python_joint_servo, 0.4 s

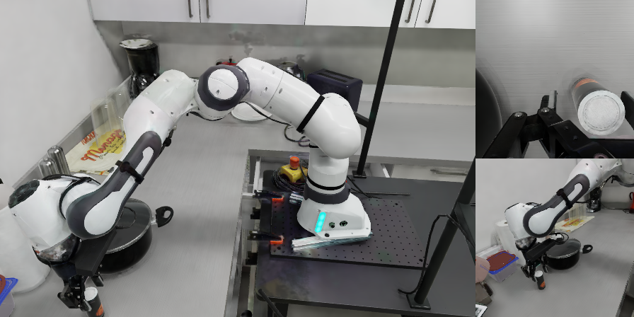R joints 0 62 40 -76 -35 114 47, 595 339 73, -21 -2 -98, 3 100 -2, 66. Camera 181 862 844, 8 -84 -54, -100 -9 0
arm.servo_j([0.002, 1.090, 0.694, -1.330, -0.615, 1.992, 0.824])
arm.gripper.move(0.066)

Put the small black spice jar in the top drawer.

arm.servo_j([0.012, 1.123, 0.696, -1.295, -0.616, 2.000, 0.797])
